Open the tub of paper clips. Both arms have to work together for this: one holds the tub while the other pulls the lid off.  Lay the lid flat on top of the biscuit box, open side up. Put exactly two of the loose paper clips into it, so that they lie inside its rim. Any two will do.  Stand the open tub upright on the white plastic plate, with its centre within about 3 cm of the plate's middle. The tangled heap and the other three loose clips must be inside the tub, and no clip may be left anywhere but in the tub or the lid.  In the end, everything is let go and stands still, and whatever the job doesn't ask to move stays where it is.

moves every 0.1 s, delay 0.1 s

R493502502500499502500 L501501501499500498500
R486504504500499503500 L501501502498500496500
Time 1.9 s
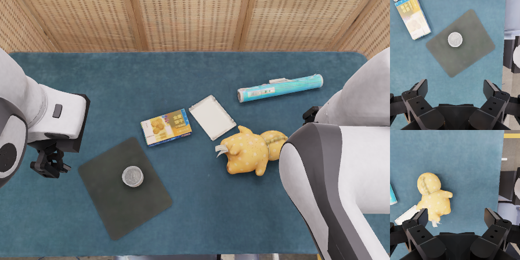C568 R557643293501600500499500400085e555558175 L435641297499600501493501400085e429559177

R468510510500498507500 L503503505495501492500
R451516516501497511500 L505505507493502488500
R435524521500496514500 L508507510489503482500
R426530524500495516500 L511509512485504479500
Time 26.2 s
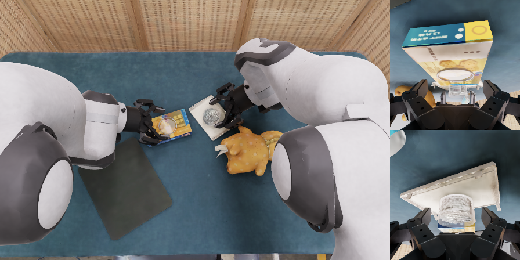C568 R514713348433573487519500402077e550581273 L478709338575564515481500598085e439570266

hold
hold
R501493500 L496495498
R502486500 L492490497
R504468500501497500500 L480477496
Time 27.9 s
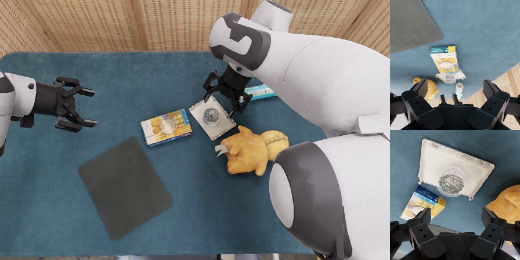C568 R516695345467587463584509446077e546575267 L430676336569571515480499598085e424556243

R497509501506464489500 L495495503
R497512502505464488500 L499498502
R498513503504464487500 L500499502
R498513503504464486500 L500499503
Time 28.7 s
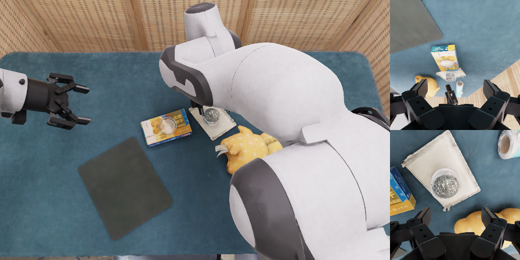C568 R516699344521592467598483513077e535577267 L428673337570570514481499598085e424555242

R499509506503481494500 L498503501
R500507505502488497500
R501506504501492500500
R501505503501495501500
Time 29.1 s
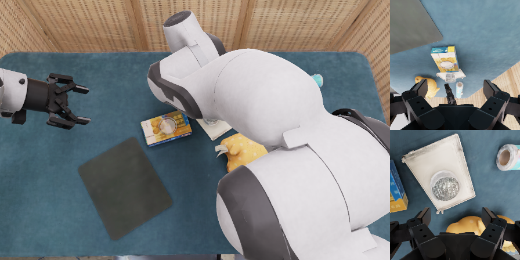C568 R516700345533591473593475528077e532578266 L427674337570570513481500598085e424556243

R500505502501496501500
R499505502501496501500
R498505501500496501500
R498504500500497501500
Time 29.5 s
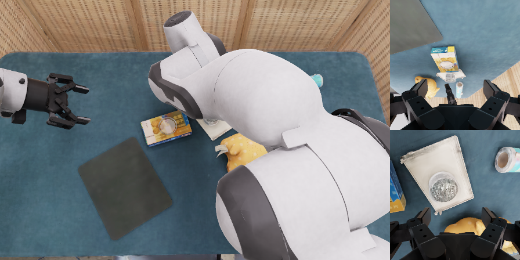C568 R517700345533591474592475530077e531578266 L427674337570570513481500598085e424556244

R498503499
R499502498
R500501498
hold
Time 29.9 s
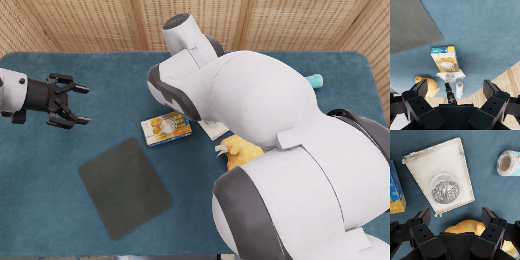C568 R516701346534591475591475532077e530579266 L427674337570570513481500598085e424556244

hold
R499499499
R498499499
R498499499
R498499499
R498499499
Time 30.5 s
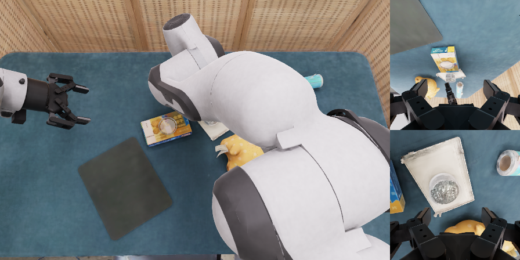C568 R516701345534591475591475532077e530579266 L427674337570570513481500598085e424556244

R499499499
hold
hold
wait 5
R498500500500500500460
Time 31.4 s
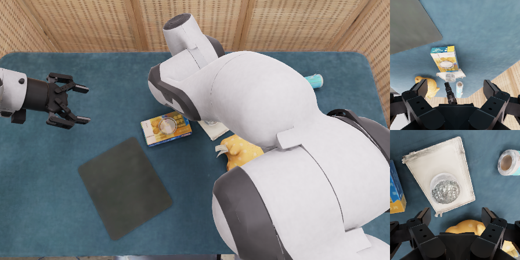C568 R516701345533591475592476532077e530579266 L427674337570570513481500598085e424556243

R497502500500500500460
R496505500500500500460
R495508500500500500460
R496512500500500500460
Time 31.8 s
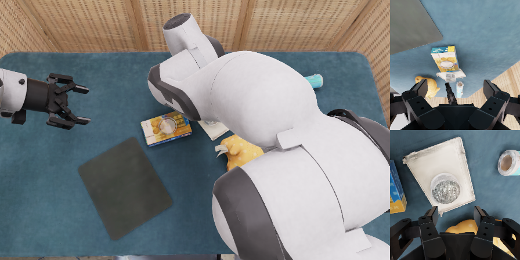C568 R516701345533591475592476532051e530579266 L427674337570570513481500598085e424556243

R497515500500500500460
R498516501500500500466
R498516501500501500475
R498514502500501499484
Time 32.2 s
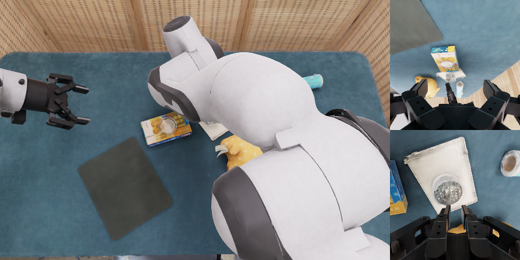C568 R515703345532591475592476532013e530579266 L428674337570570513481500598085e424556243

R498511502500501499493
R498509502
R498508503
R498507503
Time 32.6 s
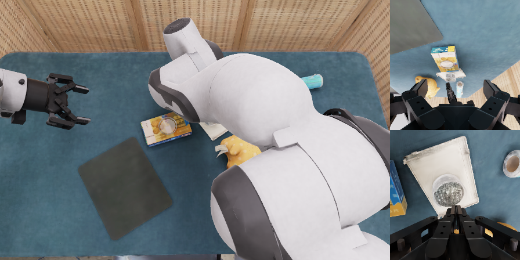C568 R515704345532591475592476532002e530579267 L428674337570570513481500598085e424556243

R498507503
R498507503
R498505503
R498503503
R499500504
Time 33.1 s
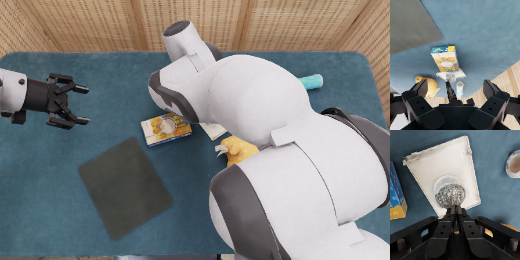C568 R515706344533591475592476531002e530580267 L428674337570570513481500598085e424556243

R500499503
R501498502
R501498500
R502499499
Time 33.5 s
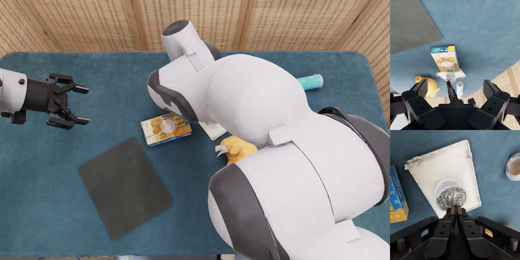C568 R515706346532591475592476531002e529581268 L428674337570570513481500598085e424556243

R502499499
R502499499
R502499499
R502499499
R502499499
R502499499
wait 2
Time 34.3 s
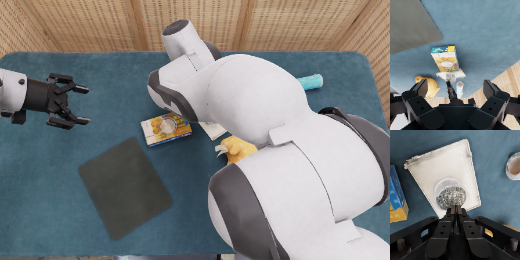C568 R515706345533591475592475531002e529581268 L428674337570570513481500598085e424556243

hold
R501501500
R501503500
R500504500
R500506500
R500505500
R499504500
R499503501
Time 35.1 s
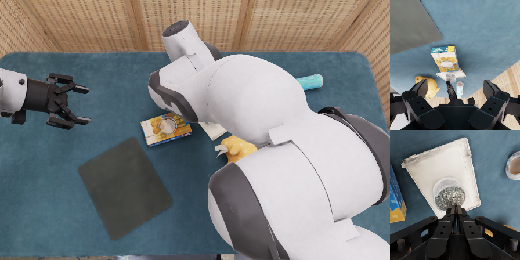C568 R515707345533591475592475531002e529581268 L428674337570570513481500598085e424556243

R499502501
R499502501
R499502501
R499502501
R499502502
R499502502
R499501502
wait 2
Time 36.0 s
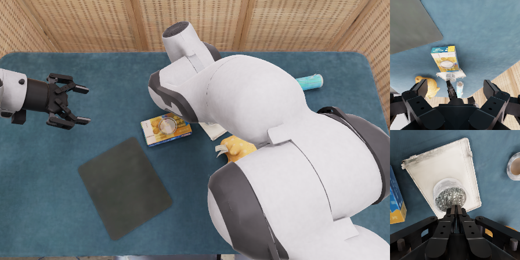C568 R515707345533591475592475531002e529582268 L428674337570570513481500598085e424556243

hold
hold
R500501500
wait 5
R499501502
R499501504
R498501507
R497501509
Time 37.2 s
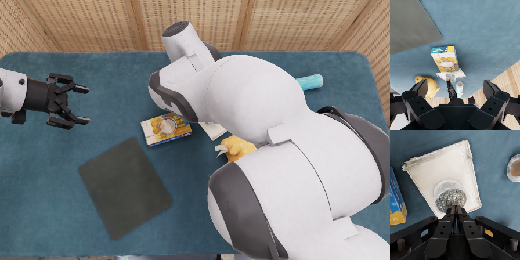C568 R515708346533591475592475531002e529582269 L427674337570570514481500598085e424556243

R498501507
R498501506
R498501506
R498501505
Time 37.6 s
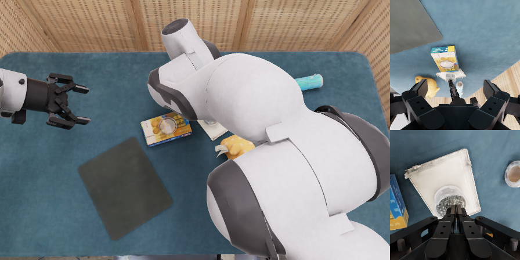C568 R514708348532592476592475531002e529583270 L428674337570570514481500598085e424556243

R499501504
hold
hold
hold
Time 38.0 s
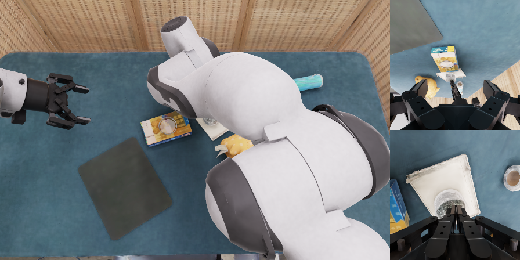C568 R514708350532592477592475530002e529584270 L428674337570570514481500598085e424556243

R500501498
R500501498
R500501498
R500501498
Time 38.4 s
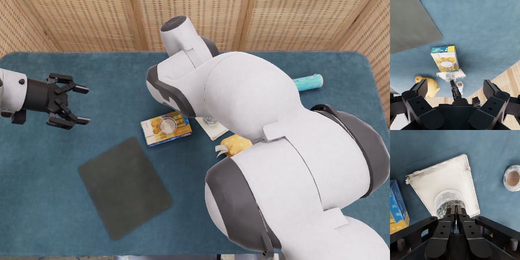C568 R514708350533591476592475530002e529585271 L428674337570570514481500598085e424556243

R500501498
R500501498
R500501498
R500501498
